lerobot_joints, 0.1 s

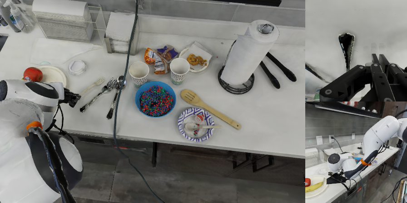R joints 44 36 -14 -105 -40 143 106, 624 277 32, 39 -35 -85, 66 75 0, 9. Camera 162 -67 915, 45 1 -89, 2 -100 0
{"j1.pos": 43.9, "j2.pos": 36.2, "j3.pos": -14.5, "j4.pos": -104.7, "j5.pos": -39.9, "j6.pos": 143.0, "j7.pos": 105.5, "grip.pos": 10}

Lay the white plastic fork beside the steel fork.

{"j1.pos": 43.9, "j2.pos": 36.2, "j3.pos": -14.5, "j4.pos": -104.7, "j5.pos": -39.9, "j6.pos": 143.0, "j7.pos": 105.5, "grip.pos": 3}
